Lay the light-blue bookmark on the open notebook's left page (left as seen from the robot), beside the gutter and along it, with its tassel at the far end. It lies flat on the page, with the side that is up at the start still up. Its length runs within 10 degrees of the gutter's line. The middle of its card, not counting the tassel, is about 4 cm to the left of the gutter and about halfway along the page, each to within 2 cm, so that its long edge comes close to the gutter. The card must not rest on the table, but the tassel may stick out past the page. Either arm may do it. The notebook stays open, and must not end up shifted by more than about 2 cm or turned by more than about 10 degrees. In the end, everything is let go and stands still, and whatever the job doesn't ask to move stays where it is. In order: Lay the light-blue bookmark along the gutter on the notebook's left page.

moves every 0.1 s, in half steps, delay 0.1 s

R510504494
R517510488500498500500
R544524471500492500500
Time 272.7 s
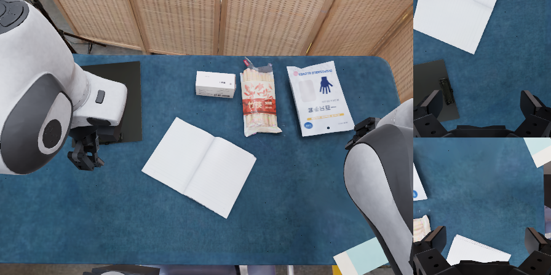C567 R574630287500600500487500401085e559545169 L449631302500600499490499401085e435545185

R568538454500488500500
R598558433500482500500
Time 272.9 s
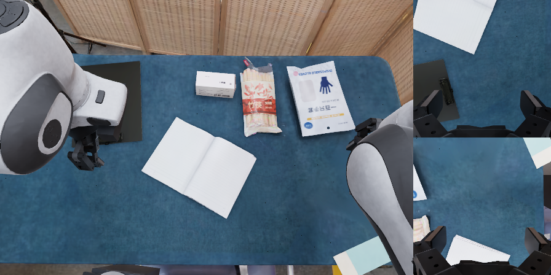C567 R577631285500600499489499401085e559545169 L449631302500600499490499401085e435545185

R611572419502480499500
R613580412502478499500
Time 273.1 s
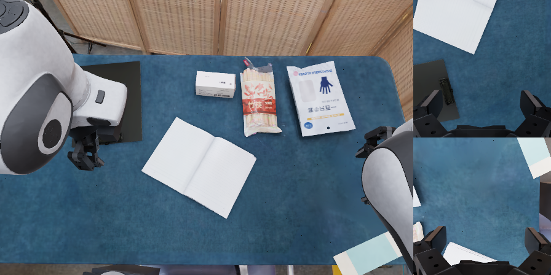C567 R586636281499600498493498400085e559546168 L449631302500600499490499401085e435545185

R607586410504476499500
R602590415504474499500
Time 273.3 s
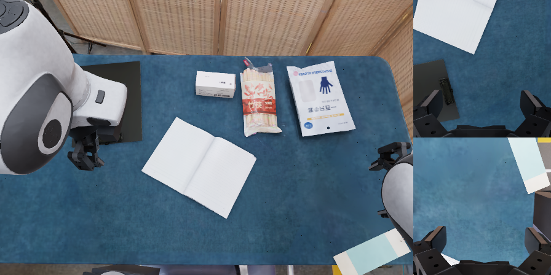C567 R595642275499600498499498400085e559547166 L449631302500600499490499401085e435545185

R597592418504474499500
R592598423504472499500
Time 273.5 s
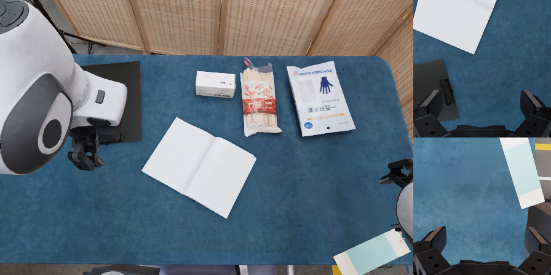C567 R603648269499600499505499400085e558547165 L449631302500600499490499401085e435545185

R589604426502472499500
R586614430500470498500
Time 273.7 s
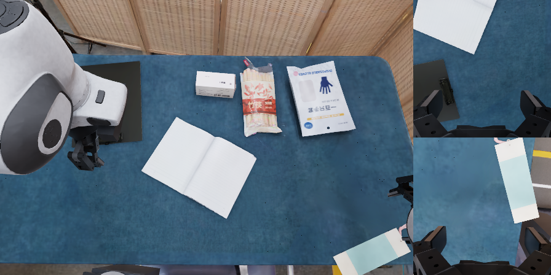C567 R609654264500600501511501401085e558547165 L449631302500600499490499401085e435545185

R585624434499470498500
R580634439494470499500
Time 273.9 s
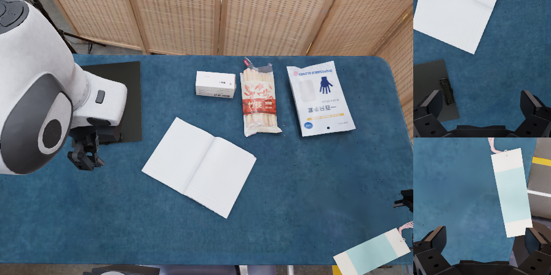C567 R615661260500600503518503402085e560546167 L449631302500600499490499401085e435545185

R575642442492470500500
R563634451490472500500
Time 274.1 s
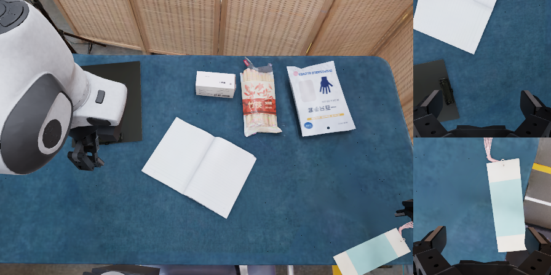C567 R620669256500600505525505403085e563543174 L449631302500600499490499401085e435545185

R556624456490476498500
R539596466490480498500
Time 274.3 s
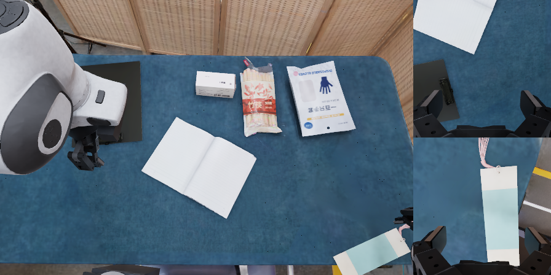C567 R625678253500600504530504405085e568541183 L449631302500600499490499401085e435545185

R526572477490484498500
R517544488492488498500
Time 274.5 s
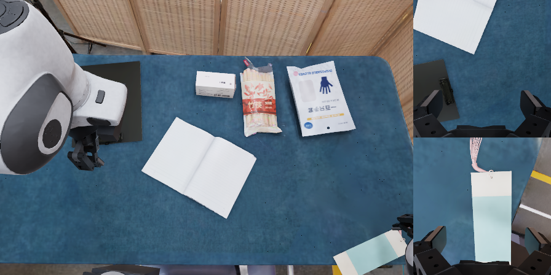C567 R626684251500600503534502406085e572539190 L449631302500600499490499401085e435545185

R514524495494492499500
R511512498
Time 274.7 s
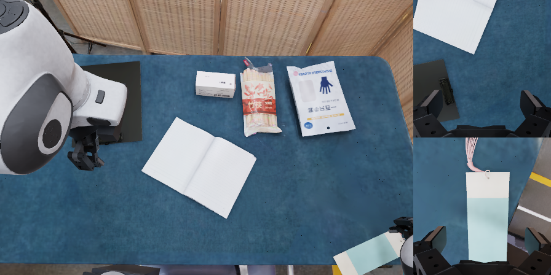C567 R627686251500600501536501407085e574539193 L449631302500600499490499401085e435545185

R509510498
R507510497
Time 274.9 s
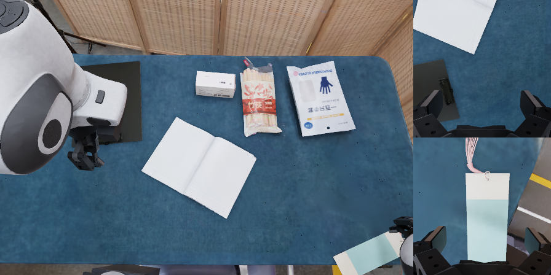C567 R627686251501600501536501407085e574539194 L449631302500600499490499401085e435545185

R507510497
R507510497
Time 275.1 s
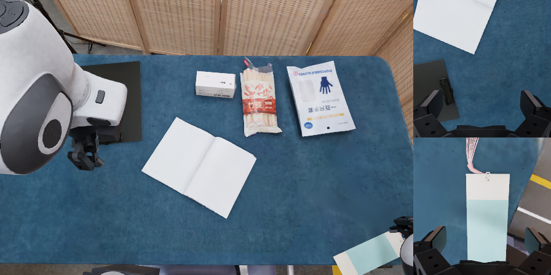C567 R627686251500600501537501407085e574539194 L449631302500600499490499401085e435545185

R505508497
R504506499
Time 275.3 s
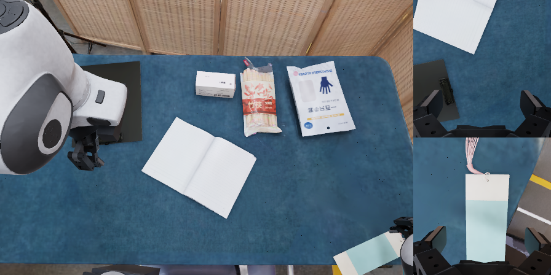C567 R628686250501600501537500407085e575539195 L449631302500600499490499401085e435545185

R502504499
hold
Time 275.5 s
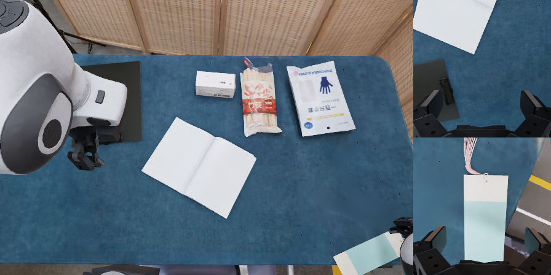C567 R628687250501600500538499407085e575539196 L449631302500600499490499401085e435545185

hold
hold
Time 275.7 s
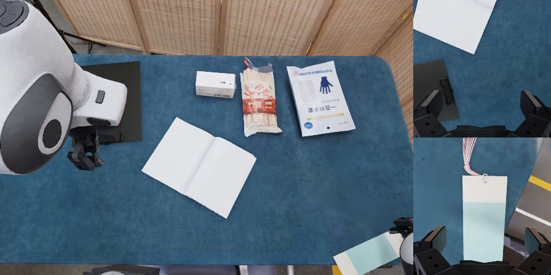C567 R628687250501600499538499407085e576539197 L449631302500600499490499401085e435545185

R498498501
R498498501
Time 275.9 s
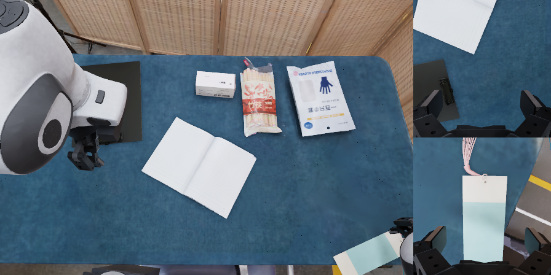C567 R628687250501600499537499407085e576539197 L449631302500600499490499401085e435545185

R498498501
R498498501
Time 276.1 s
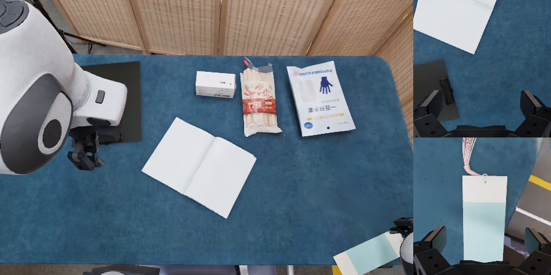C567 R628687250501600500537499407085e576539197 L449631302500600499490499401085e435545185

R498498501
R498498501
R496510501
R495522503
R494546501
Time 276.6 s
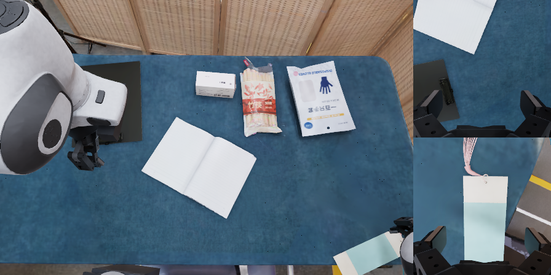C567 R629687251500600501537501407085e576539198 L449631302500600499490499401085e435545185

R493566496
R494564490
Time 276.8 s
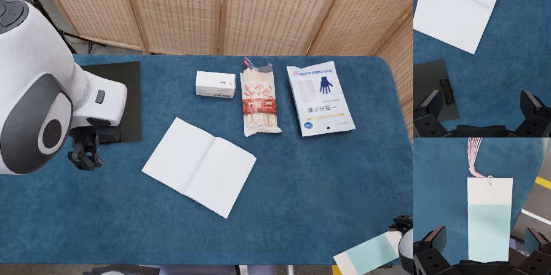C567 R628690253499600504536504407085e578539202 L449631302500600499490499401085e435545185

R497564485490500498500
R500558484490500498500
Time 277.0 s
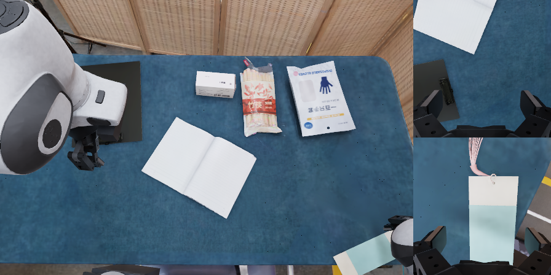C567 R627694252499600503536504407085e579540210 L449631302500600499490499401085e435545185

R501550488493498496500
R502544492493498496500
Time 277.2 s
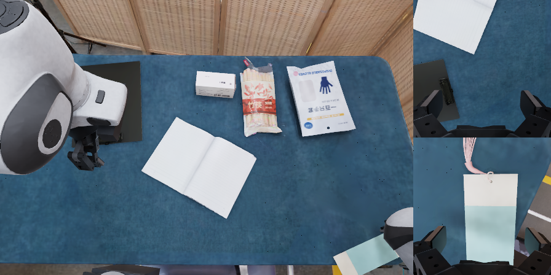C567 R627698251499600504535504406085e579541218 L449631302500600499490499401085e435545185

R503536497492496498500
R505532497494498501500
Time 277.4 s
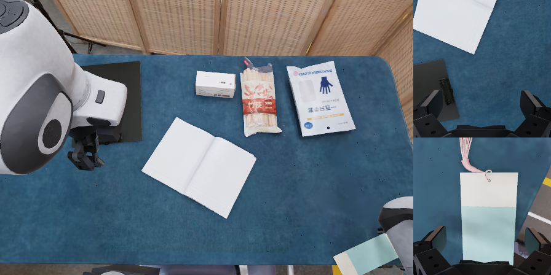C567 R627700251501600502536502407085e579542224 L449631302500600499490499401085e435545185

R507528496
R509526498
